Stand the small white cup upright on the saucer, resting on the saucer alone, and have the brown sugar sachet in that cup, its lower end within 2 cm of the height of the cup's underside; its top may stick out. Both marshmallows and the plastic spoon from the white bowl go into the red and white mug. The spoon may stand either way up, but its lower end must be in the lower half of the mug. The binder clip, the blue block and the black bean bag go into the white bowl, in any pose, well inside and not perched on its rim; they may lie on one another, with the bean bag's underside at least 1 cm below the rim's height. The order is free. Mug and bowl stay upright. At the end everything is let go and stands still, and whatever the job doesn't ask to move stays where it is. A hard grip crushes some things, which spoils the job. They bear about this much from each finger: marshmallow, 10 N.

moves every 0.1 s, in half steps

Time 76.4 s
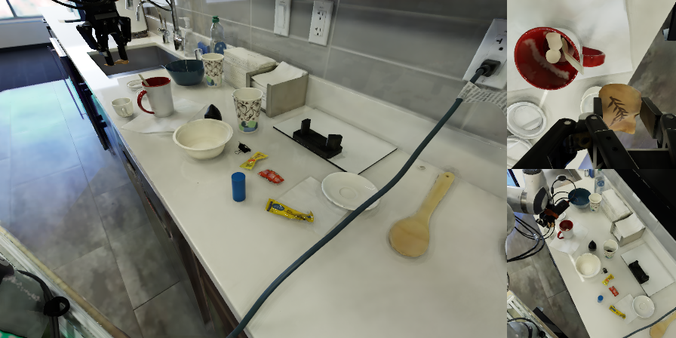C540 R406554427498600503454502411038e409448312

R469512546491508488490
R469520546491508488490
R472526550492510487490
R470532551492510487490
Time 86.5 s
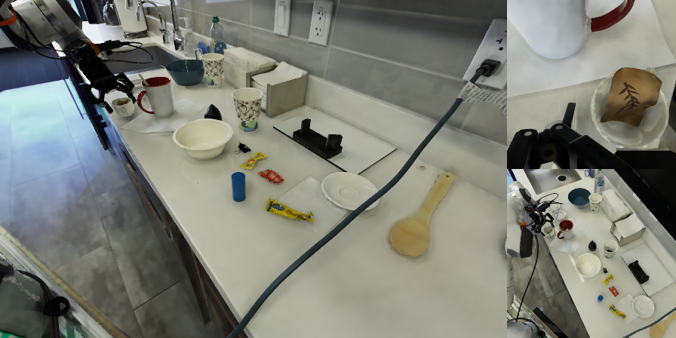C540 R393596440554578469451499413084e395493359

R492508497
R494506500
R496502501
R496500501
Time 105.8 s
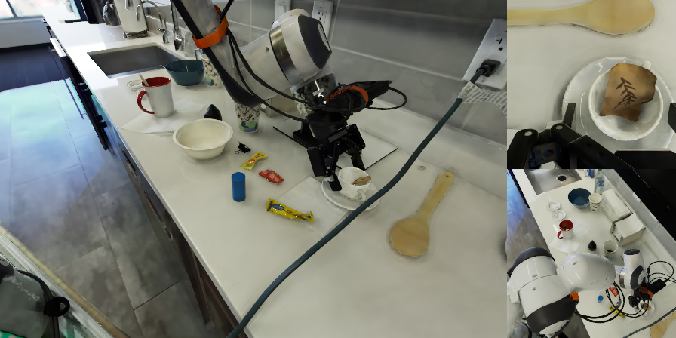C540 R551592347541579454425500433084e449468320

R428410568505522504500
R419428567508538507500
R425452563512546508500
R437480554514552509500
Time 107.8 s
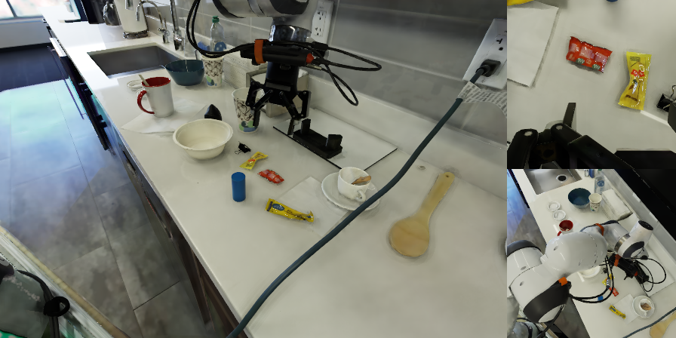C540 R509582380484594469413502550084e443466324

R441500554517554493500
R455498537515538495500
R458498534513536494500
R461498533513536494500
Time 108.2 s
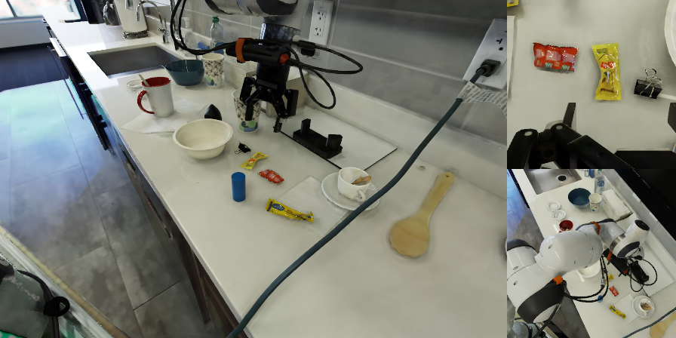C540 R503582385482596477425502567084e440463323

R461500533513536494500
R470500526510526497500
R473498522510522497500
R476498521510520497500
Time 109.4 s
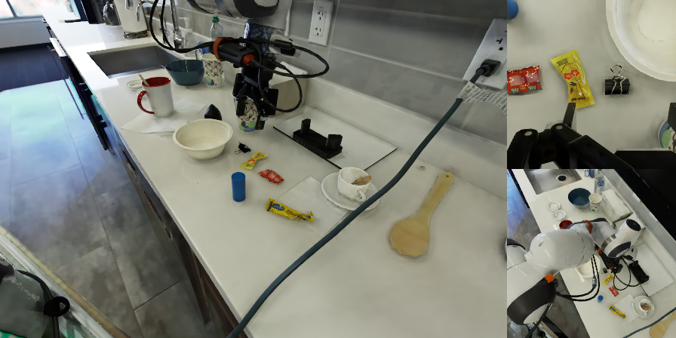C540 R495583390483597485444503583084e436460321

R494498511506504500500
R494498511506504500500
R495498509506502500500
R498498506
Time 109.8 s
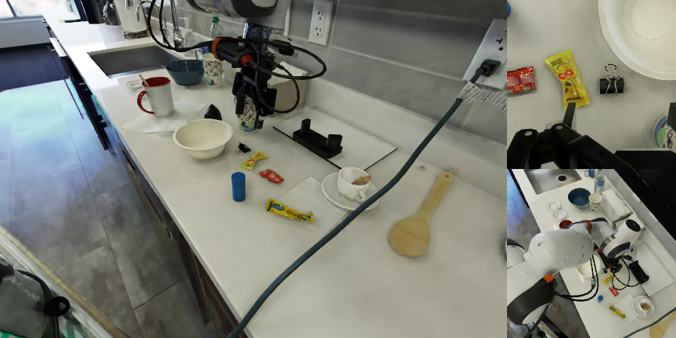C540 R494583392482598487446501584084e436460321

hold
hold
hold
hold
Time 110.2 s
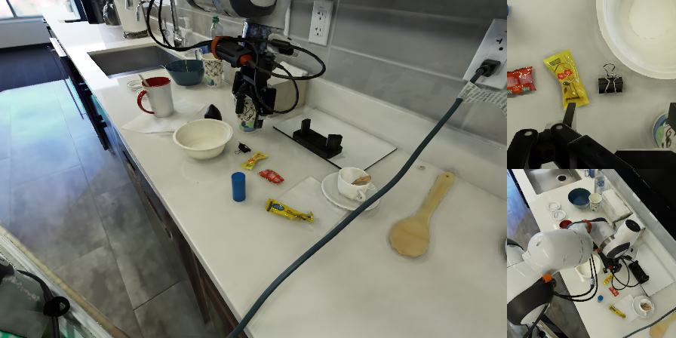C540 R494582392483598489447500585084e435459321

hold
hold
R499508496513504500460
R499516491525508500460
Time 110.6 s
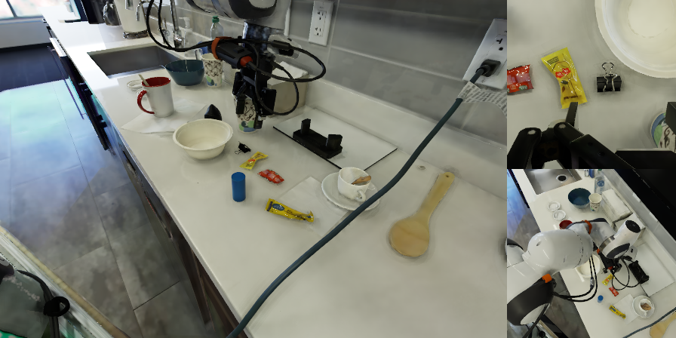C540 R495583393483598492447497585076e435459320

R495534485532510500463
R493546477532510500471
R493536478523508502480
R489536488513504500489
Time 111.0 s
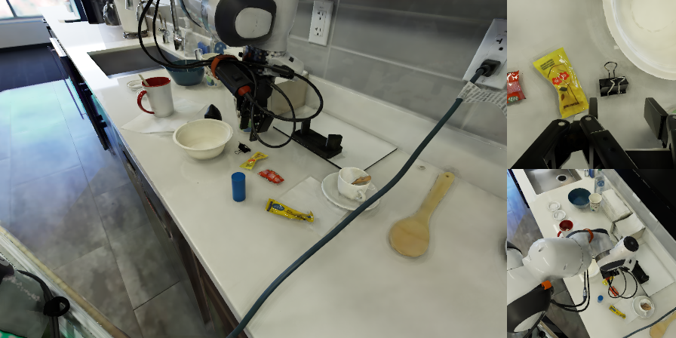C540 R495590390482598507451485586044e435458318

R487530500506500500500
R487528508
R490528511
R494528511
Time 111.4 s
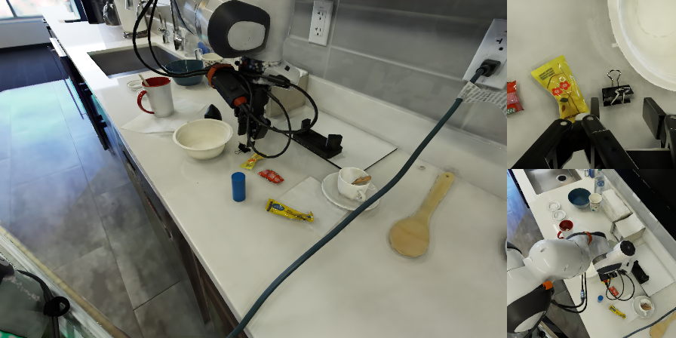C540 R493593389483598508451484586043e435458318

R499530510
R499530510
R498532512
R500530513
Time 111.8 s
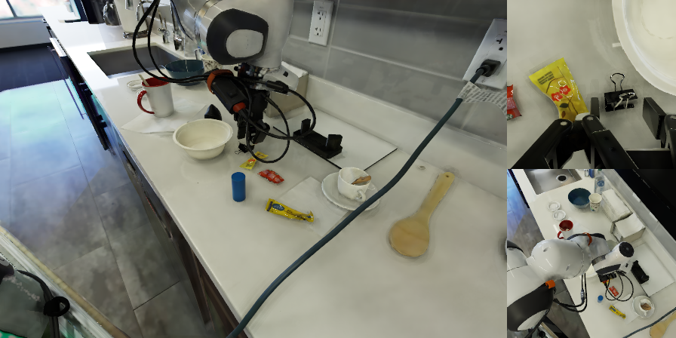C540 R493596389483598509451484586043e436458319

R500524513
R500518513
R502514513
R502510513
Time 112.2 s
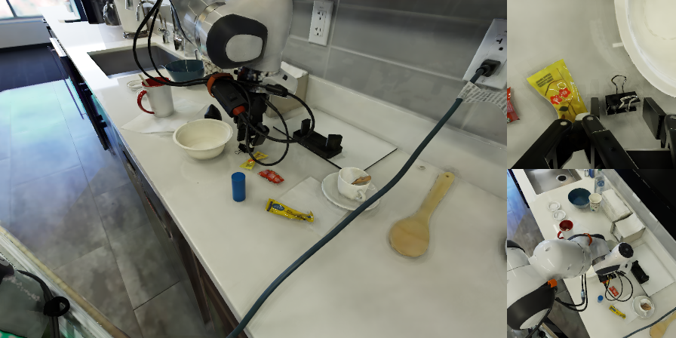C540 R493597389483598508451484586043e437459319

R502510513
R502510511
R505508510
R506504508
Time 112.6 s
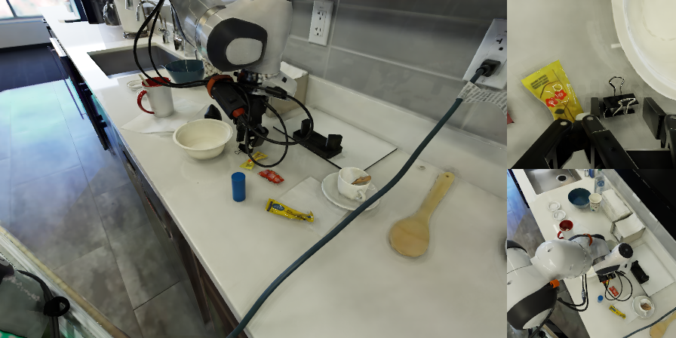C540 R492598390483598509451484586043e437460319

R506500506
R503498503
hold
hold
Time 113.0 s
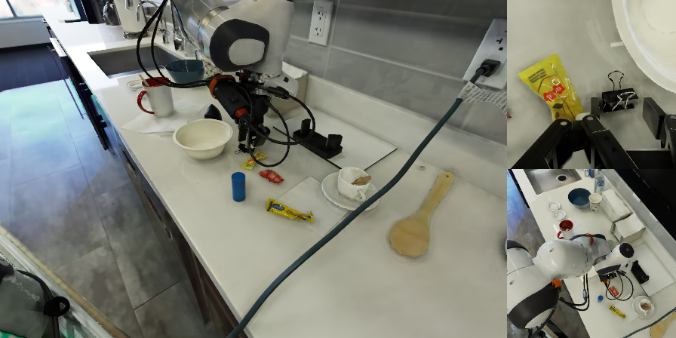C540 R493599391483598509451483586043e438460320

hold
R496498499
R496498499
R496498499
R497498497
R497498497
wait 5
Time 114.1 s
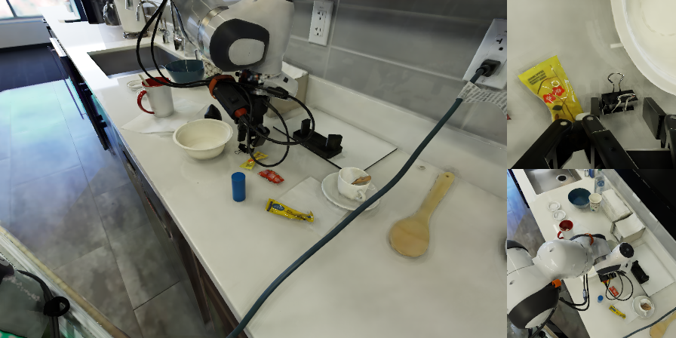C540 R493599391482598509451483586043e438460320

R500498500500500500460
R500498500500500500460
R500498500500500500460
R500498500500500500467
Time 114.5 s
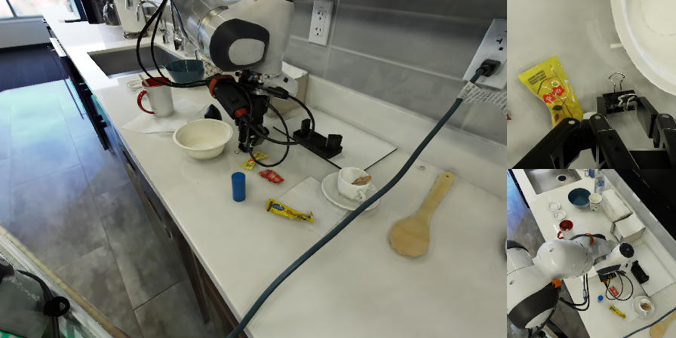C540 R493599391482598509451483586032e438460320

R500498500500500500468
R500498500500500500468
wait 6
R503468497
R506434496
R509392493
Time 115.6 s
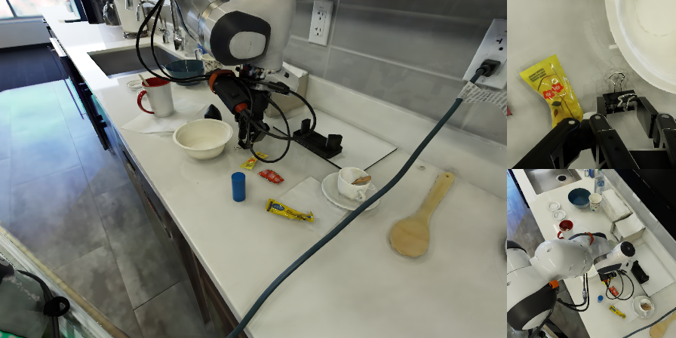C540 R493594391481598509451482585032e436459318

R512360491
R481364493494490494490
R451380496487480489490
R425438501482472485490
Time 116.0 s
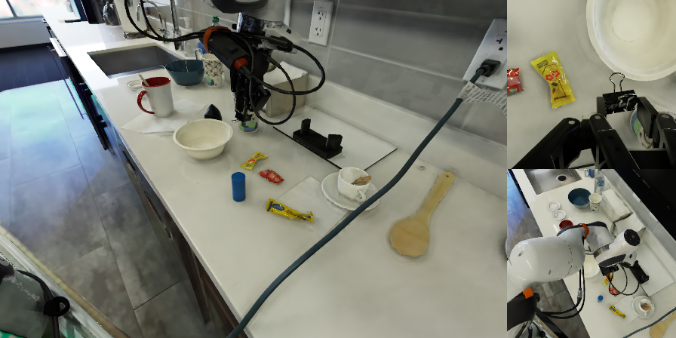C540 R490574392482598508445483582032e429453311

R411490507480470485490
R411528507480472485490
R422560500484474486490
R435574498486478485490
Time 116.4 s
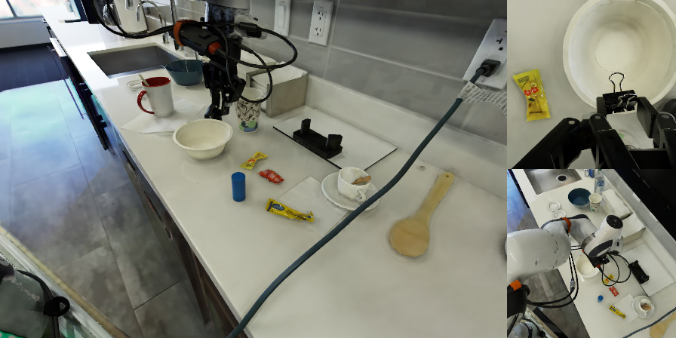C540 R477574394485599498433492574032e424451311

R453576501491482484490
R471582503493488485490
R483582505496492488490
R494572504497494490490
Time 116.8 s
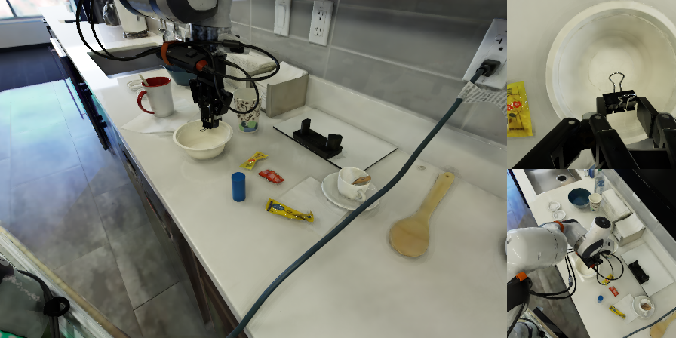C540 R470584394489599492427497568032e424452314

R502564505499498491490
R506556506501498492490
R506550506501500492490
R506538506501500492490
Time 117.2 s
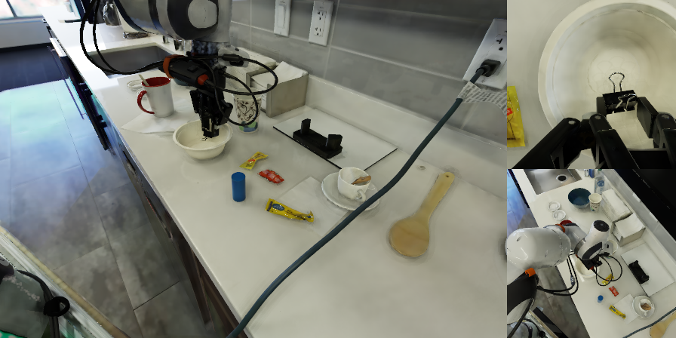C540 R470590394490599492426498567032e426454317

R505534504500500494490
R504532506500500494490
R504534506501500492490
R506536506501500492490
